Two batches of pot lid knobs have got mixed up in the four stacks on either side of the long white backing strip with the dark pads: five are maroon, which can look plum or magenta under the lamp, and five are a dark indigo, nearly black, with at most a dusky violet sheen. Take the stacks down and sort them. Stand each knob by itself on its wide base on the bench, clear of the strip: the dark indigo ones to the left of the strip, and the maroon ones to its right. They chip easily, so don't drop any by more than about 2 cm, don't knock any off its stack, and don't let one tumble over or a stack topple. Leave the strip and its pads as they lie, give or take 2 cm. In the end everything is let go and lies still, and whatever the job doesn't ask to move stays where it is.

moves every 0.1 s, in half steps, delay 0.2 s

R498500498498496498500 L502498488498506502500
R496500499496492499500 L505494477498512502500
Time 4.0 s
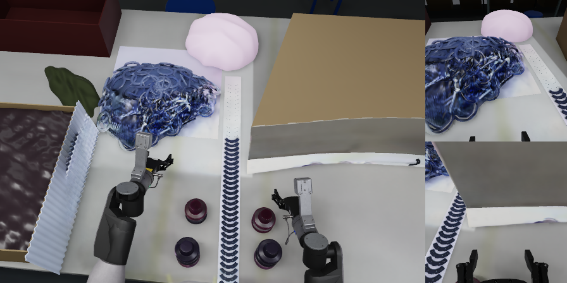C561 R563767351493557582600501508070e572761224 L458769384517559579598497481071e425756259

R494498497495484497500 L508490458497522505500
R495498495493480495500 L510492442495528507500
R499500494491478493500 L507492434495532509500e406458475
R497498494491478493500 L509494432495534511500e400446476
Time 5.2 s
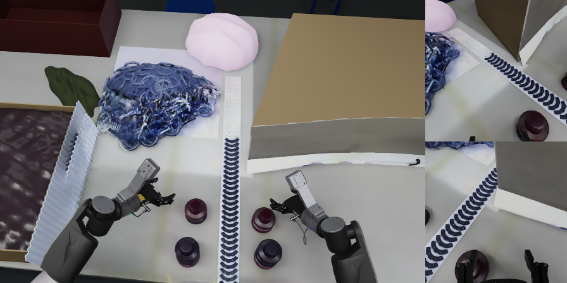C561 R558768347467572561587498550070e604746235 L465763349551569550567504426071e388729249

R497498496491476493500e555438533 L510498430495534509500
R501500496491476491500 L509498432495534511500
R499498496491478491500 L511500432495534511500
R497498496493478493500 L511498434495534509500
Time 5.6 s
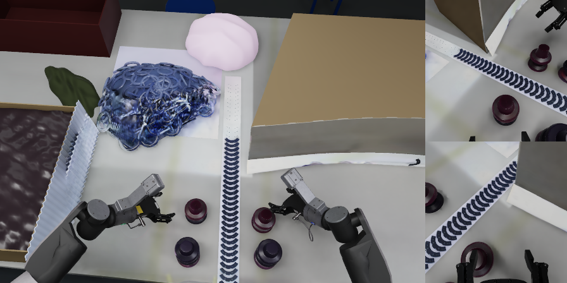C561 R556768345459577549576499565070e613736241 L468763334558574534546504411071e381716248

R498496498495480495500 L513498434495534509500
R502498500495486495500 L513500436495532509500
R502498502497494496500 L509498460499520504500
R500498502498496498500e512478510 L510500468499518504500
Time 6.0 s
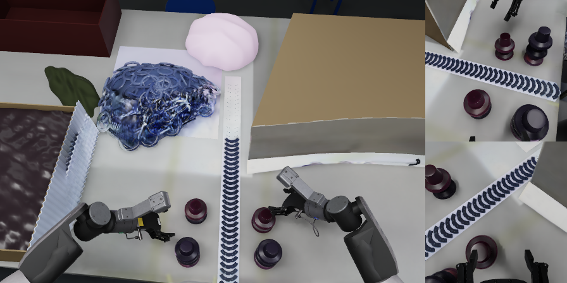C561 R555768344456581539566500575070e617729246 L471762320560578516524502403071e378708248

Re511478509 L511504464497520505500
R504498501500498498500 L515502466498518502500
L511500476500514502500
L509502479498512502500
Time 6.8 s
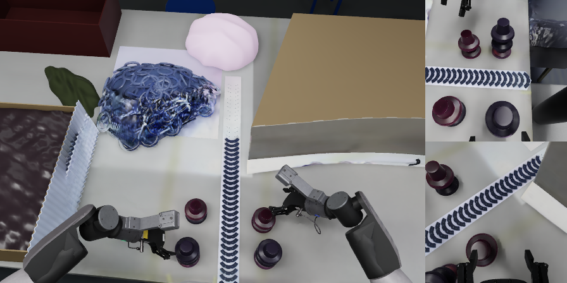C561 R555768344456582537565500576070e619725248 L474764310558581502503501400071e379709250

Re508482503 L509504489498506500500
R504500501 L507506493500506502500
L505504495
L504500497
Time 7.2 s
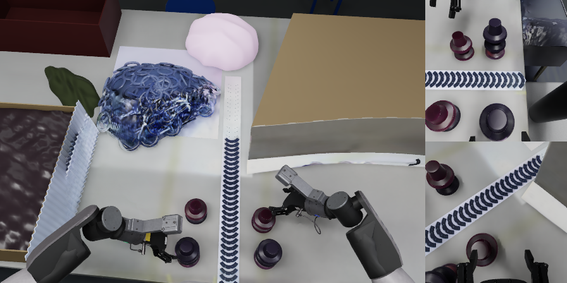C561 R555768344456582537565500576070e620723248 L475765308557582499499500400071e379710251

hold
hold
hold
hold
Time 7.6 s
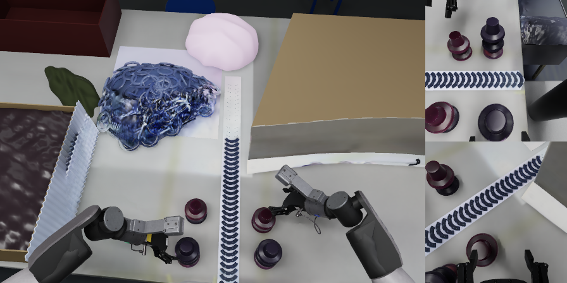C561 R555768344456582537565500576070e620723248 L476765308557582499499500400071e379711251

hold
L510512501
L521522503
L529528502
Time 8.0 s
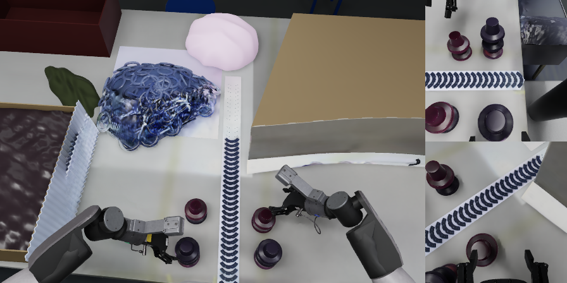C561 R555768344456582537565500576070e620723248 L476766308557582499498500400071e380712252

L525526503
L520522501
L514514502
L512512502
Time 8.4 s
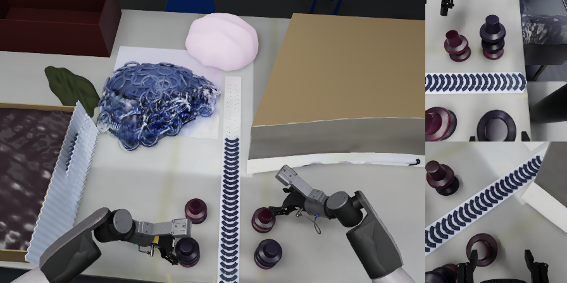C561 R555768344456582537565500576070e620723248 L481771308557582499498500400071e382718254

L508512503
L508512501
L508512503
L506508501
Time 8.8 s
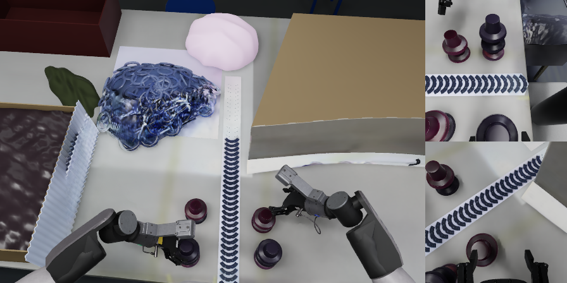C561 R555768344456582537565500576070e620723248 L483773308557582499498500400071e384720255

L506506501
L506508503
L506508501500500500460
L502504502500500500460
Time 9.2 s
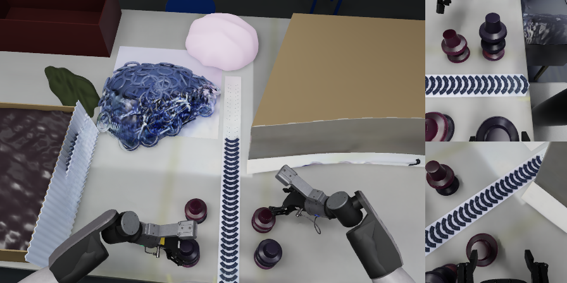C561 R555768344456582537565500576070e620723248 L484775308557582499498500400071e384722255

L500502502500500500462
L500500502500500500480
L500500502500500500481
L500500502500500500481
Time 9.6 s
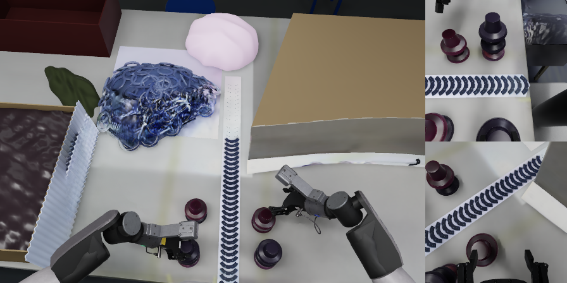C561 R555768344456582537565500576070e620723248 L484775308557582499498500400040e385722255

R499504494500498500500 L498488502500496500490
R499506490 L498476502500494500490
R497514480500494498500 L482462513500490500490
R496516474500492500500 L463458525500484500490
R498524470498492500500 L445474538502482500490
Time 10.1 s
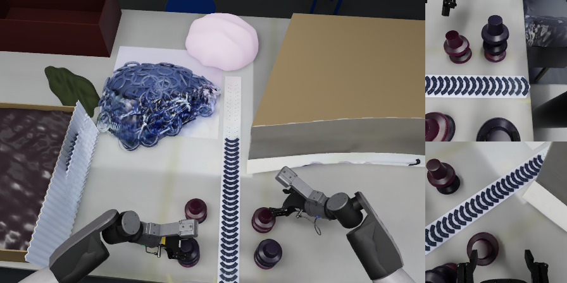C561 R555769342455582536563500578070e621722246 L482770309558582501504499400040e383719254

R500526468498494500500 L439492539502482502490
R498526468500494498500 L437516539500482502490
R496526470500492498500e510482482 L440528537498482500490
R493522477498494500500e507486491 L450548529498482500490
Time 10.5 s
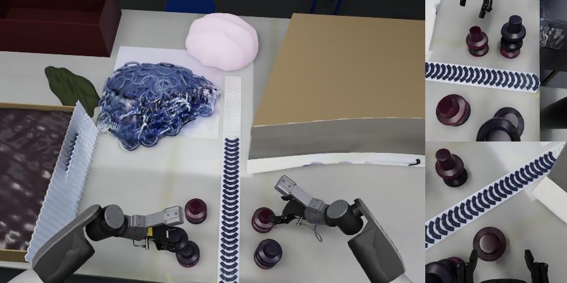C561 R555773337454582534559500580070e622721243 L473768316557581509514501401040e380714251

R496518482498496500500 L459556522498482502490
R495508491 L477538507498490500490
R495506495 L486534504498492500490
R495504497 L491538505500490500490
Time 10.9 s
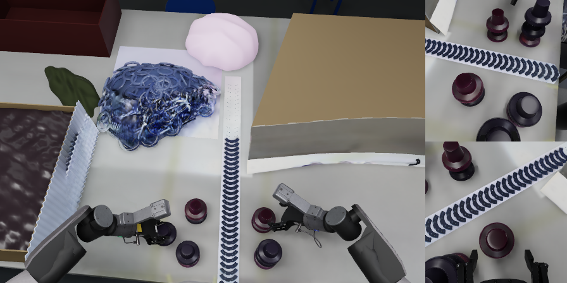C561 R554776333452582532557500582070e623719241 L465777321556582514525500403040e379713247

R495504497 L492540503498490500490
R495504497 L496530499498494500490
R495502497 L494524503500494500490
R495502497 L496522503
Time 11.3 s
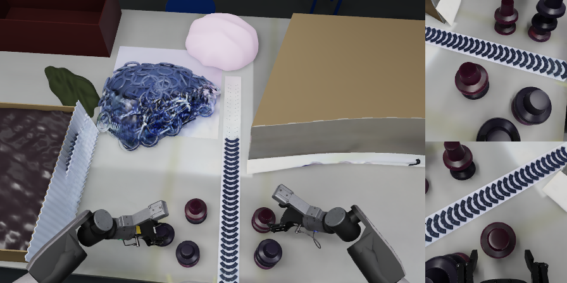C561 R553777333453582533557500582070e623719241 L463784322554582518531500405040e380714246

L496520501500496498490
L498516500
L498514500498496500490
L496512503
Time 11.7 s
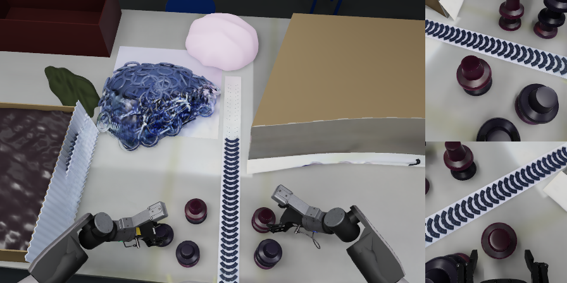C561 R553777333452582532557500582070e623719241 L462788323554582519533500406040e380716245

L494512503500496500490
L497508505
hold
hold
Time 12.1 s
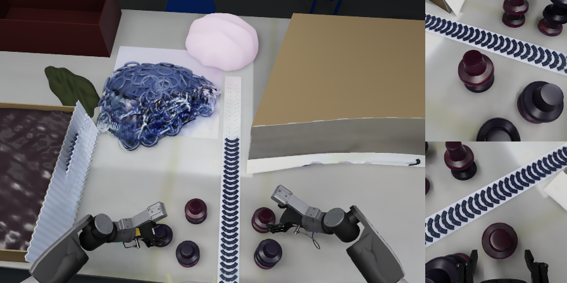C561 R553777333452582532557500582070e623719241 L461790323553582520536500407040e381717245

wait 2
R495512505 L496506503
R487522510 L491516505
R482528513 L489522506
R484526512 L493522505
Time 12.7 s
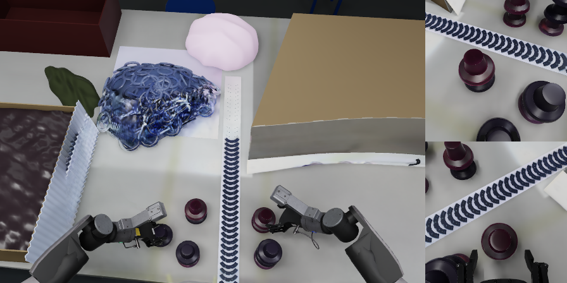C561 R552779334453582532556500583070e622721242 L461792324554582520536500407040e381718245

R485522510 L495518505
R491512507 L496512503
R493510507 L498510502
R495510507 L500510500
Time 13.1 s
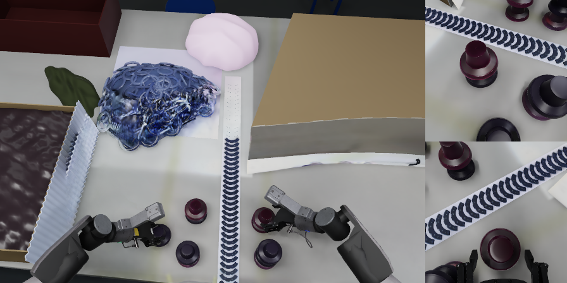C561 R549784335452582532556501583070e620725244 L459795325554582520536500407040e382719245

R493512505 L500510500
R493512507 L498510500
R495510507 L498508500
R495508505 L500508500
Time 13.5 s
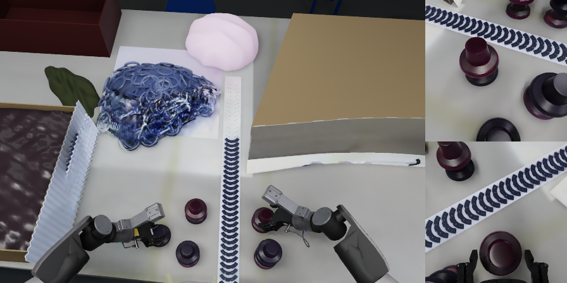C561 R548786336453582532557500582070e619726245 L459797325554582520536500407040e382720245

R497504505500498500460 L500506500500500500531
R498502502500498500460 L500502500500500500531
R500500502500500500461 L500500502500500500525
R500500502500500500481 L500500502500500500507
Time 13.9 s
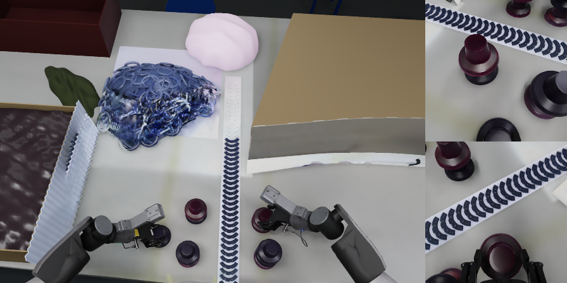C561 R547787337452582532556500583040e618727246 L459798325554582520536500407063e382721245

R500500502500500500481
R500500500500500500481
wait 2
R500488502500502500490 L500488500500502500500
R502478502500506500490 L500476500500504500500
R509464519502510500490 L503452495500508500500
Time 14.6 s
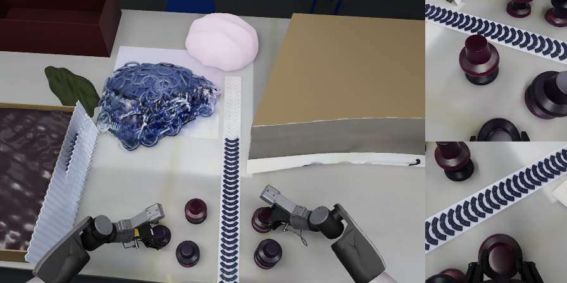C561 R547787337453582532556501583040e618727247 L459798325554582520535499406070e382720245

R514458530502512500490 L507438491500510500500
R521466548502514502490 L515434480502512500500
R526478559502514502490 L524440468502512502500
R529498561500516500490 L532448457502514502500
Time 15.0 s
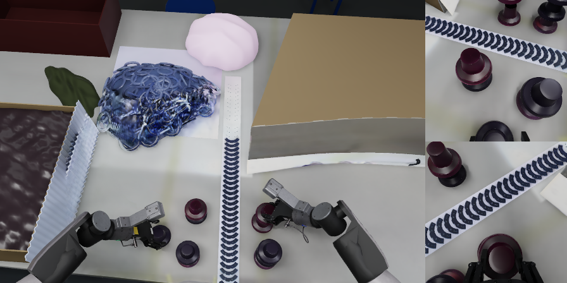C561 R550780342456582536563500578040e617728248 L461787323556581516529499404070e380715246

R526508559500516500490 L536456457500514500500
R515508536500510500490 L522474473500508500500
R512516525502508500490 L523482477500506500500
R511524523502508500490 L525484476500506500500
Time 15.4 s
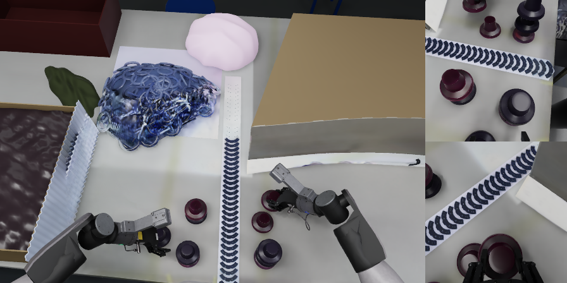C561 R555782353460582540571500571040e615730253 L468779314557582511521499402070e379710246

R511526521500508500490e493504509 L529484474500508500500
R508518515e497500508 L522488481500506500500
R506514511500504500490 L520492485
R503514510 L518496487502504500500
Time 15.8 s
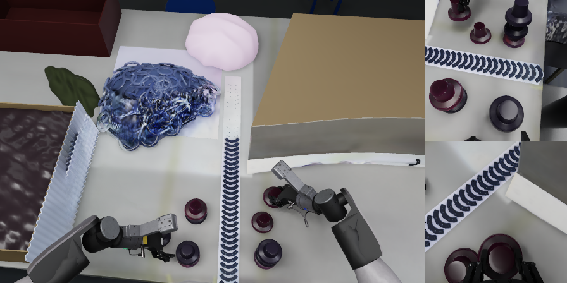C561 R557786356461582542573500568040e613731254 L472776311557582509517499401070e379711246

R501514508500504502490 L519498489
R503514508 L517498490500504500500
R503512506500504500490 L513498492
R503510506 L513500494
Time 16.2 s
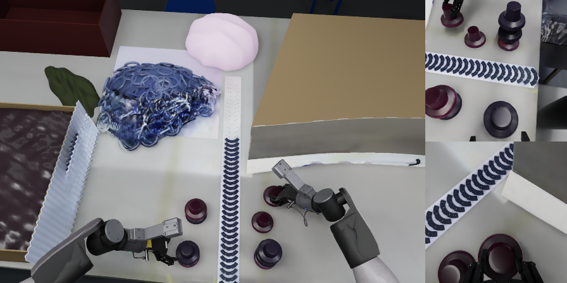C561 R558788358462582543575500566040e612732255 L475776308557582508515500401070e379712247

R503510506500504500490 L513504494500502500500
R503508506 L511502494
Re503494504 L508500497
Re505492503
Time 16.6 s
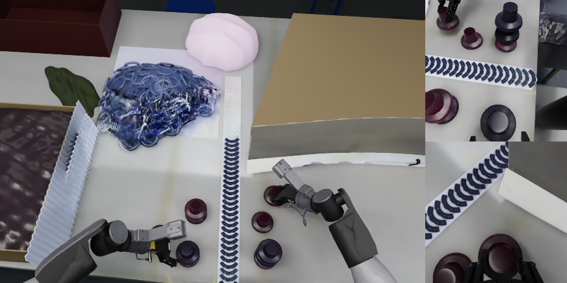C561 R558790359463582544577500564040e612733255 L477777307557582508514500401070e380714247

hold
hold
hold
hold
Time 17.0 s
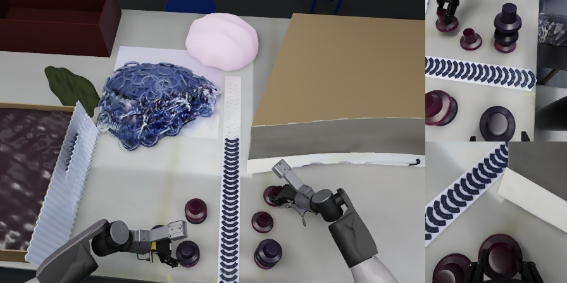C561 R558791359463582544577500564040e612733255 L477777307557582508514500401070e381716248

R503506506 L508510501
R506514511 L516522502
R505522509 L520528501
R503522508 L520526501
R501520504 L516522502
R498512502 L510514503
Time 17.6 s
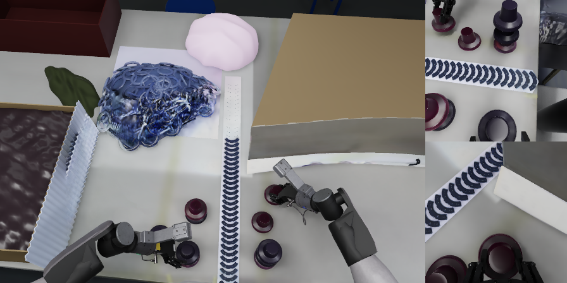C561 R560794361463582544577500564040e611733256 L481782307557582507513500401070e383721249

R498510502 L506512503
R498512502 L506514503
R498512500 L508514503
R498512498 L508512503
